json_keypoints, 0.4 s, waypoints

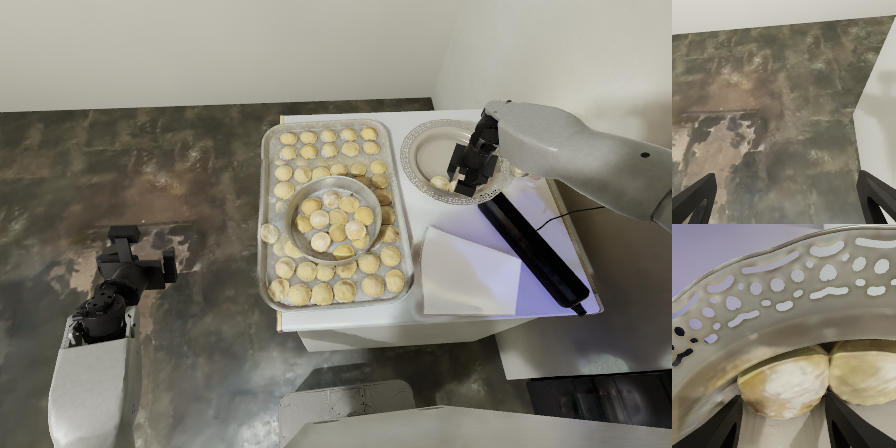R 626 -341 91, -1 -3 -100, 50 86 -3, 51. L 477 414 145, 80 7 -60, -2 -99 -13, 89. Base. Head -6 63. Camera 166 52 814, 45 -6 -89, -11 -99 1
{"right": {"points": [627.3, -338.3, 210.9, 607.7, -372.2, 92.0, 643.5, -310.5, 89.9]}, "left": {"points": [380.9, 405.7, 216.6, 475.8, 359.5, 137.8, 477.7, 467.5, 152.0]}, "base": [0.0, 0.0, 0.000], "head": [-0.097, 1.106]}

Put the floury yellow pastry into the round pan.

{"right": {"points": [625.4, -337.5, 208.6, 604.7, -371.1, 89.9, 640.5, -309.8, 87.5]}, "left": {"points": [380.8, 405.8, 216.5, 475.8, 359.5, 137.8, 477.7, 467.5, 152.0]}, "head": [-0.097, 1.107]}
